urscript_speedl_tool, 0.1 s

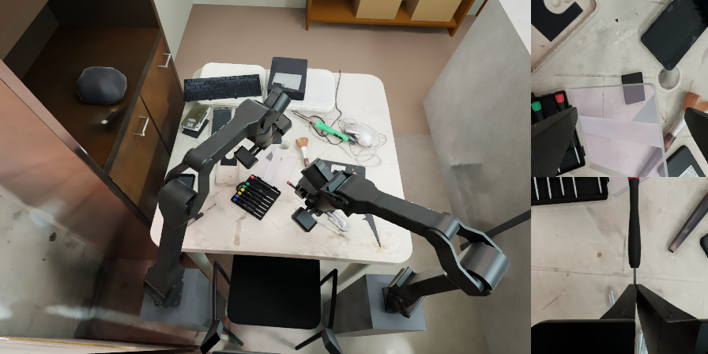R 143 788 365, -17 92 36, 69 -16 71, 0. L 1 747 534, 7 94 33, 70 -28 66, 86. Camera 866, 0 87 50, 100 0 0

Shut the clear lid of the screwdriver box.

speedl(in_tool([-0.151, 0.194, -0.026, 0.00, -0.06, 0.36]), a=5) # right
rq_move(255) # right
speedl(in_tool([-0.141, -0.010, 0.126, 0.27, -0.04, -0.43]), a=5) # left
rq_move(0) # left
